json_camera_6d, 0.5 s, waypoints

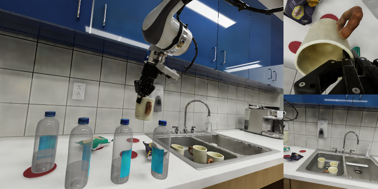R -9 28 523, -34 93 15, -63 -11 -77, 9. Camera 271, 8 -99 6
{"arm": {"position": [-0.009, 0.028, 0.523], "rotation": [0.698, 0.356, -0.621, -0.628, -0.112, -0.770], "gripper": 0.009}}

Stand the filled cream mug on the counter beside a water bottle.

{"arm": {"position": [-0.133, -0.048, 0.438], "rotation": [0.714, 0.383, -0.586, -0.599, -0.100, -0.794], "gripper": 0.000}}
